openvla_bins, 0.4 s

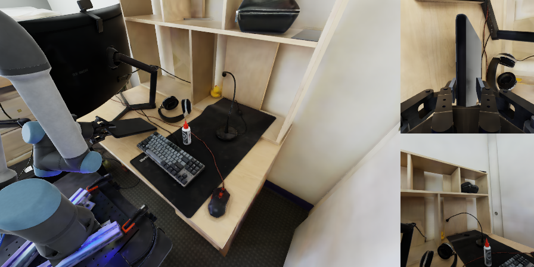R -446 -18 807, 40 -5 91, 36 -91 -20, 29. Camera 620, 0 -75 -66

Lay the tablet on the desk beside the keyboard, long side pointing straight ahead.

125 151 144 118 122 134 124
